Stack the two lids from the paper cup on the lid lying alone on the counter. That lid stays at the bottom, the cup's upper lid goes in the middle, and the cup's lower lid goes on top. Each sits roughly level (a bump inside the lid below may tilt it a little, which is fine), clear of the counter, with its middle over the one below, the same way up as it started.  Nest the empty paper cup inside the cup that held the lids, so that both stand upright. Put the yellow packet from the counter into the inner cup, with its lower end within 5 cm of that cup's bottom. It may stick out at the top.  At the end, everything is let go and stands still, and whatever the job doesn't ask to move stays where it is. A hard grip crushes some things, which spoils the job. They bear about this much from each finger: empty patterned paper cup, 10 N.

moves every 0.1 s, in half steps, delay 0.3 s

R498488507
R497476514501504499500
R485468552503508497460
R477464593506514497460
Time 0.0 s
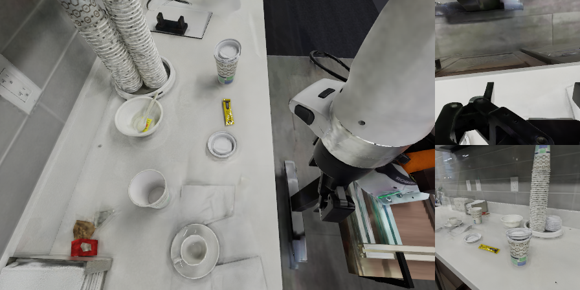C564 R545600272511599490485492402088e653501298

R465472639509520495460
R460484665510524493460
R456494677512526492468
R455500681512528492478
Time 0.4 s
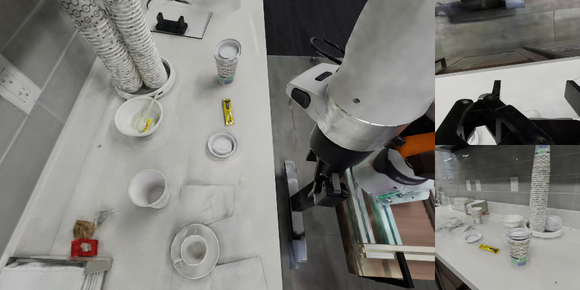C564 R543597279510599491481493402069e652501298

R452500681513530491489
R449500681513532491500
R446500681514534492500
R444502680516534491500
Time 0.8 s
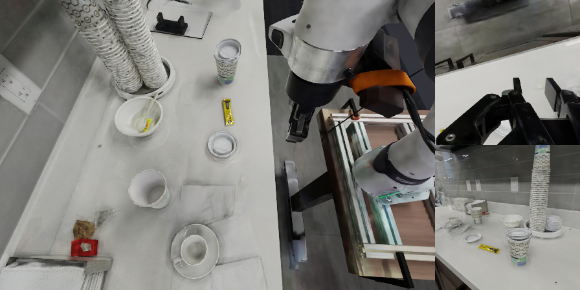C564 R538596301510599494468497405033e648500297

R441502680517536492500
R439504682517538492500
R438504683517538495500
R438504683517538495500
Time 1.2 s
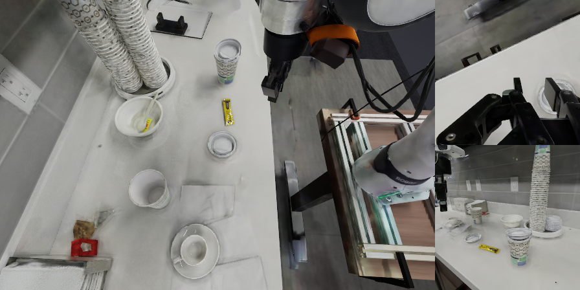C564 R531595330513599499451505413032e634497299

R438504686516536496500
R438504686516534496500
R438504686516532496500
R438506683516530496500
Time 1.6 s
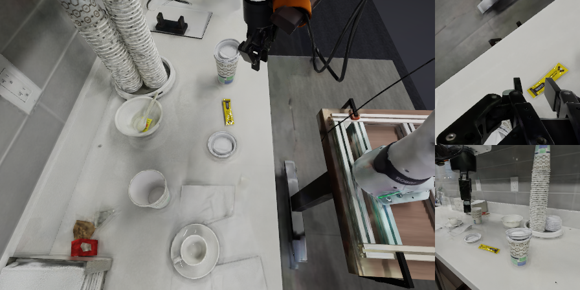C564 R525595353514599503438511423032e621497303

R446514659514524498500
R455524637511520498500
R471530592509514497500
R482532557506508497500
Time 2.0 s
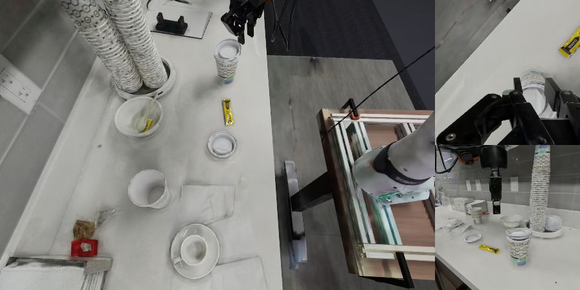C564 R516596382515599507425516436032e604501312

R489522529504506499500
R492508515
R494498511
R497496508
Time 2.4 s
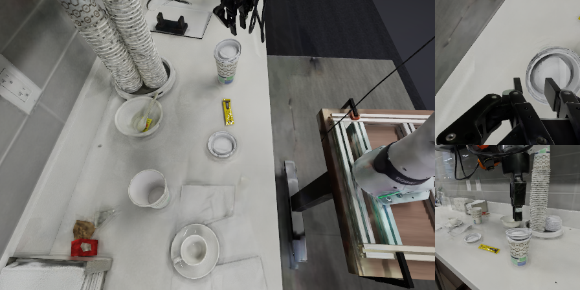C564 R513600395517598509422519441032e594505318

R500496508
R500498508
R501498507
R501500507
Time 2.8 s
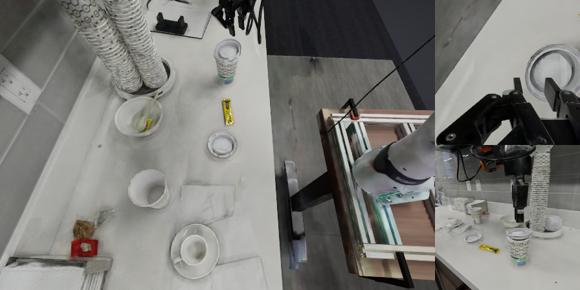C564 R512601396518598509421520442032e593506319

R501500504
hold
hold
hold
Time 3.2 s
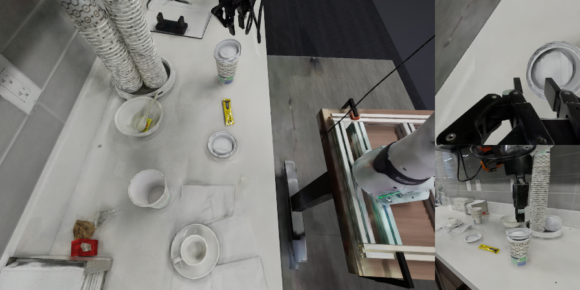C564 R512601396517598510420520443032e593506319

hold
R493514498503498497500
R487528498504498496500
R492548500
R499564501
R508564503
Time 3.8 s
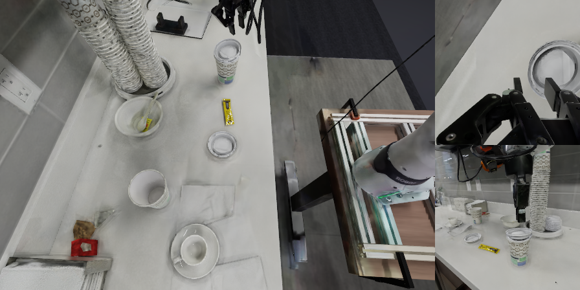C564 R512601397518598511421521443032e593506319

R513558502
R517542501
R519526496
R517512495
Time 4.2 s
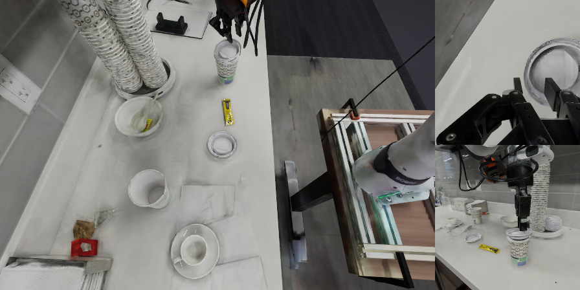C564 R511610398519597512421523443032e590508320

R514504495
R513502493
R512500495
R512500495501500501468
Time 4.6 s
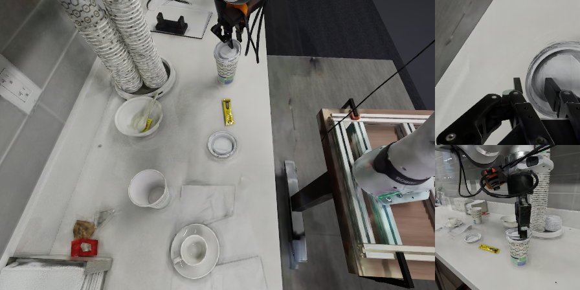C564 R512614398519597512421523443032e589509321

R512500495501500501468
R513498493500500500472
R512496492500500500482
R507494493500500500489
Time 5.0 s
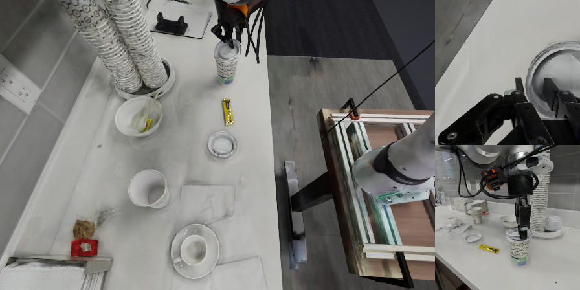C564 R512614398519597512421523443029e589509321

R506500495500500500490
R502502496500500500490
R500502497500500500490
hold
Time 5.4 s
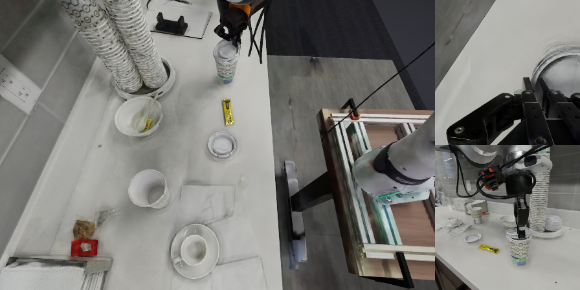C564 R513614398519597513421523443010e590508320

hold
hold
hold
R497488500
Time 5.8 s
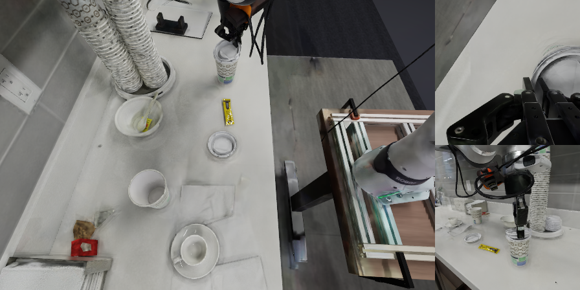C564 R513614397519597513421522443010e590507320

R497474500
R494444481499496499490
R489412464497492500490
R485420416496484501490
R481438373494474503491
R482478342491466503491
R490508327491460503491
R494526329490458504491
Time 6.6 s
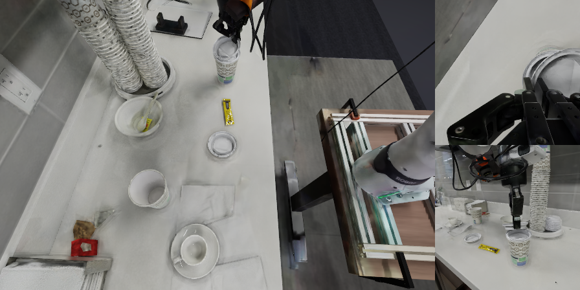C564 R511606391517598513423521440009e594505317

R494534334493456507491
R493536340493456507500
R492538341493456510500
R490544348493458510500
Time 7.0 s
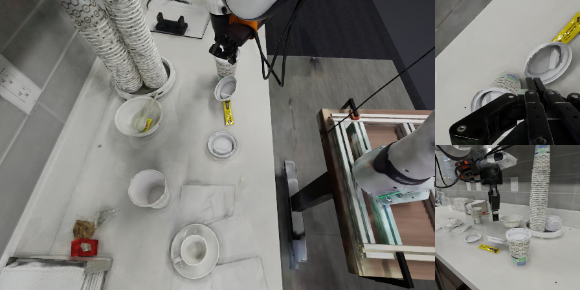C564 R508608366514598512434518427002e600501310

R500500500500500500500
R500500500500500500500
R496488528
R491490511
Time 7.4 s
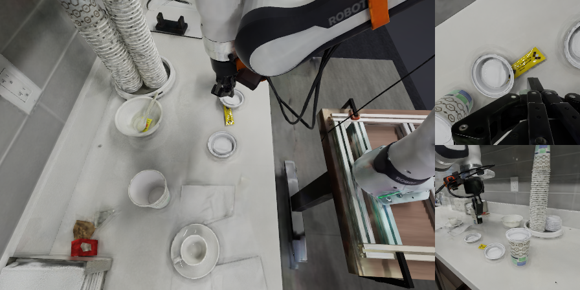C564 R506615344510599512449515416000e604499306

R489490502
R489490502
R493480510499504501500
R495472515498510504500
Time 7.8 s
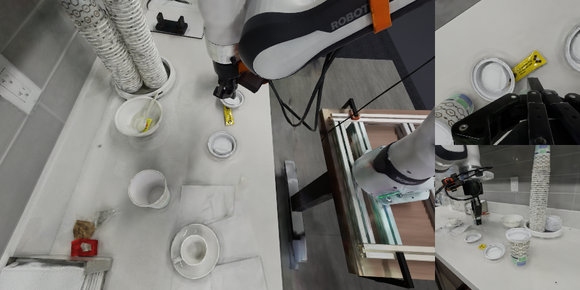C564 R507616344510599512448516416000e605499306

R510484540495532510500
R523498560492552515500
R535520576486574521532
R541540582482588525532
R544550579479594525529
R541554577478596523518
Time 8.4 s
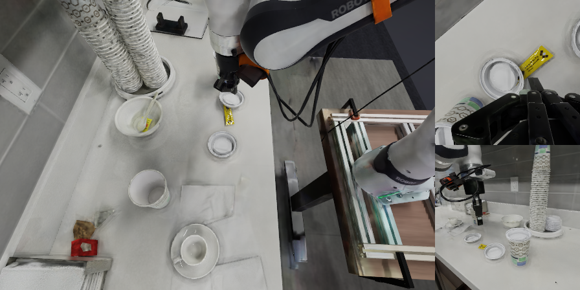C564 R509615347509599511439514422000e606499306

R532556563481586518509
R522560556483574513500
R506554536487552509500
R492546521491534505500
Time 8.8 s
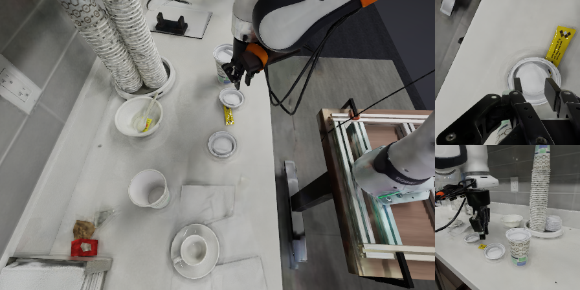C564 R517623361499600498408498461032e607499309

R487530512496518504500
R483514508497510503500
R483504508497508503500
R484498506497506503500
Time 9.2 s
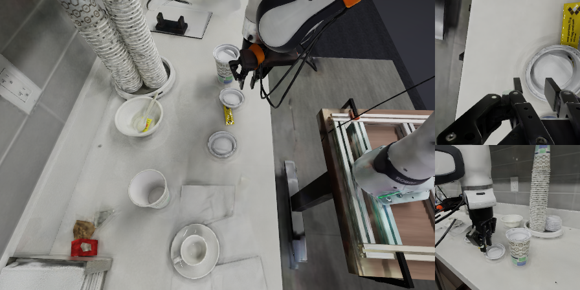C564 R521631366494600493401493485032e605500312

R483496508498506504500
R484496506
R486498508
R488498508
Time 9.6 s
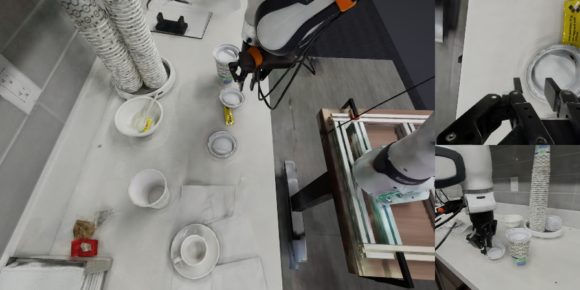C564 R521633366494600493401493487032e604500313

R493500507
R494502505
R497502503
hold
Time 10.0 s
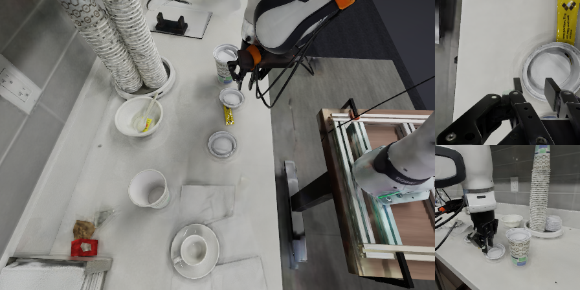C564 R519632366492599493401491489032e604501313

hold
hold
hold
hold
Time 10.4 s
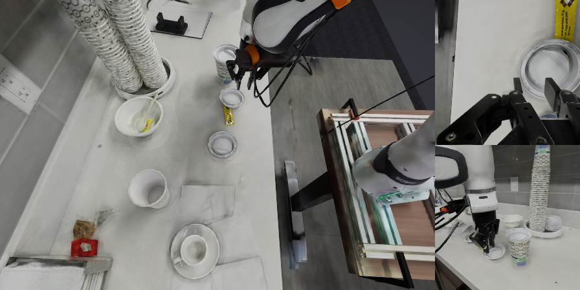C564 R518632367492599493401491490032e603501313

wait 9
R504510496494500500500
R507520493490500501500
R507536493490500501500
R504546496
R502550496
R497542497
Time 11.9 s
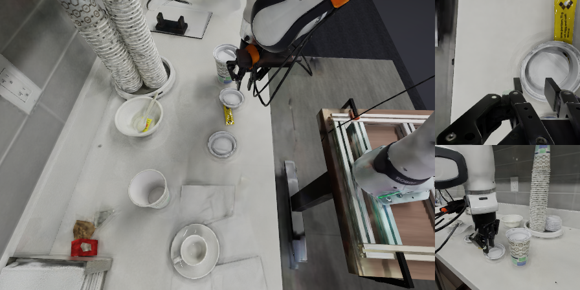C564 R519633366491599490401490491032e602501313

R494536500
R494530503
R493528504
R494528505
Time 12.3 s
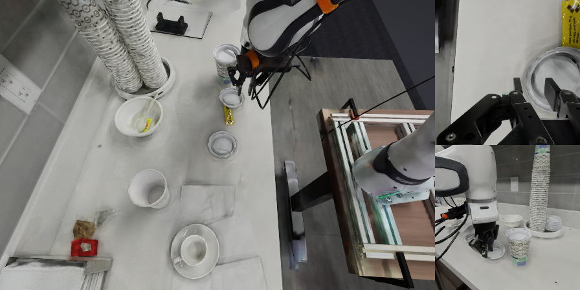C564 R520638365492599487401491491032e599502315

R497528503
R501526501
R501522501
R501516501
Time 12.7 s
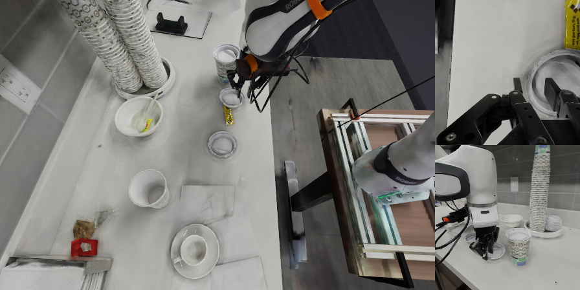C564 R519641365492599487401491491032e597503315

R501512501
R501510501
R501510501
R501510501
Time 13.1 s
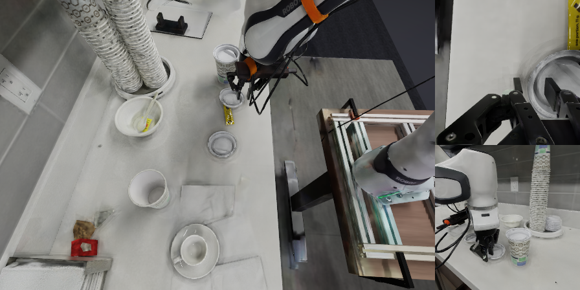C564 R519643365493599487401491491032e596504316

R501510501
R501508501
R500504500
hold
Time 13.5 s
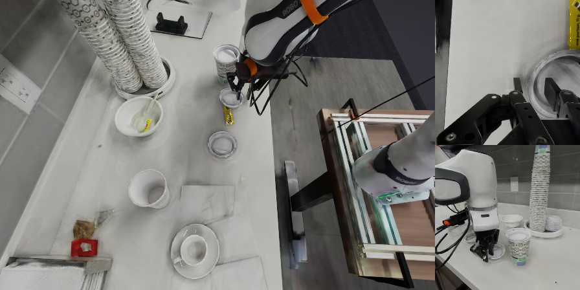C564 R519643365492599488401491491032e596504316

hold
hold
hold
R500498500500500500468
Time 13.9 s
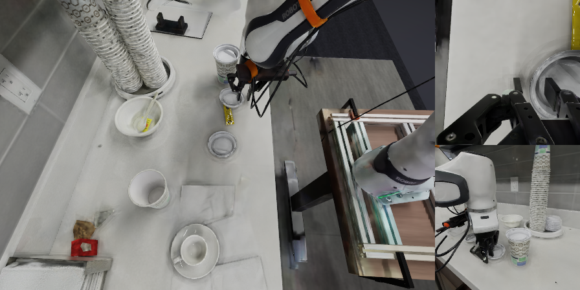C564 R519644365492599488401490490032e596504316

R500498500500500500468
R500498500500500500472
R500498500500500500482
R500498500500500500490
R500498500500500500490
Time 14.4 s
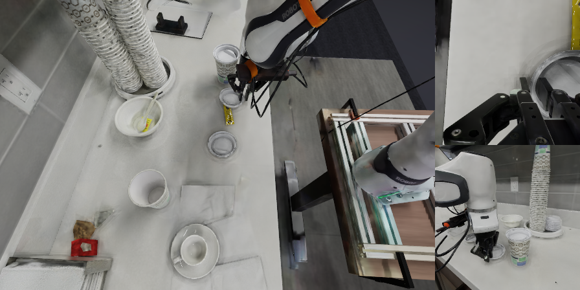C564 R519644365492599488401490490018e596504316

R500498500500500500490
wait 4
R500486500
R501474501
R500444489504494499490
R500416476504490496491
R496418446507482493491
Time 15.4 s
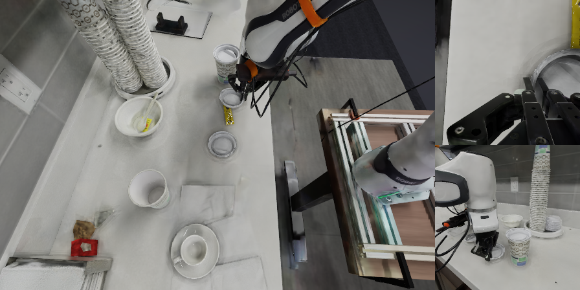C564 R519644365491599488401490490010e596504316

R493428422509480489491
R491446405510476488491
R499468422509484489491
R502478422509482489491
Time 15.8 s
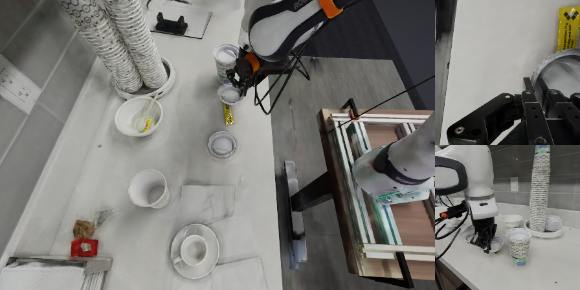C564 R518637363492599490402490485010e600502314

R504480425509480486491
R502478417512474483491
R502480435510482488491
R500478432510482488491
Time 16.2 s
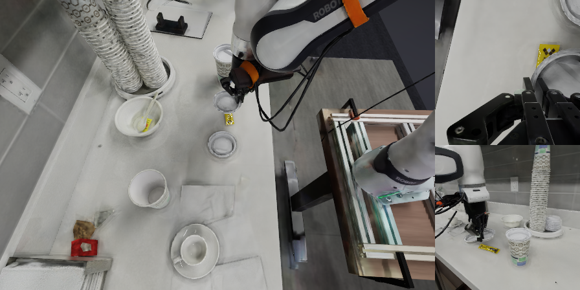C564 R514630351496600494404494473010e605500309

R500478435510482488491
R498478433509480486491
R496480443510484488491
R495486453509488489491
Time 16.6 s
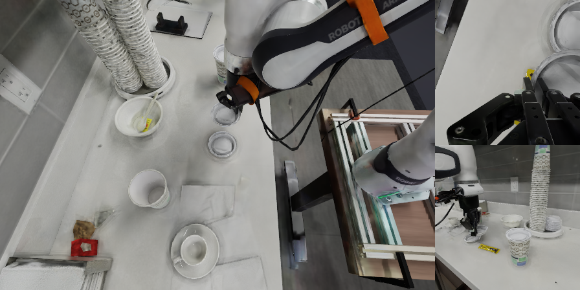C564 R512628338502600498409501459010e607499306

R496492466507492490491
R497496473507494490491
R497498479506496492491
R496500481506498492491
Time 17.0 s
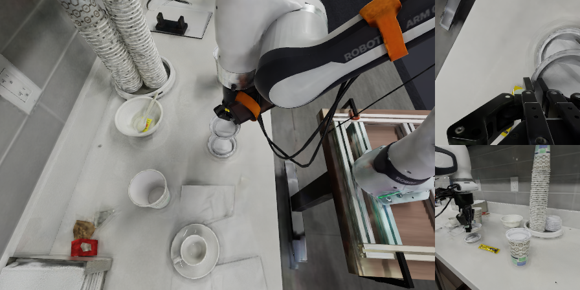C564 R511626329505600501413505451010e607499304

R495500486506498492491
R496506493507500493491
R496512498506500495491
R497518503506500495491
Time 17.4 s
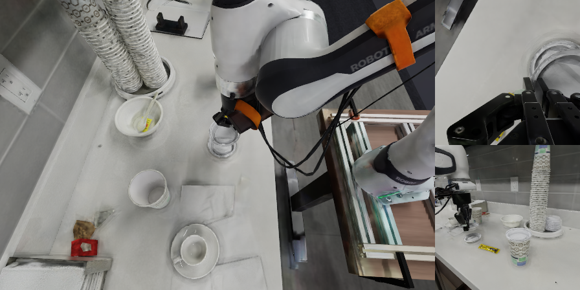C564 R511626324507600503415507447010e607499303

R496518504505502493491
R496514504504502496491
R493510504504502496491
R493506504
